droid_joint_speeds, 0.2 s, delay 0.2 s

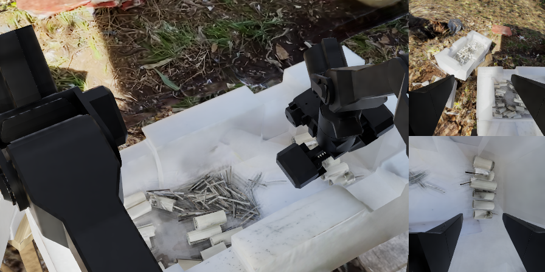R joints -21 107 60 -25 10 -23, 344 -315 74, 22 -28 -94, -2 -96 28, 60. L joints 0 69 75 -45 0 -1, 350 154 364, 77 1 -64, 2 -100 1, 86. Camera -127 209 850, 59 -35 -73, -51 -86 0

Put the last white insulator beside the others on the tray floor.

[0.03, 0.02, 0.01, 0.01, 0.04, 0.02, 0.31, 0.00, 0.00, 0.00, 0.00, 0.00, 0.00, 0.00]
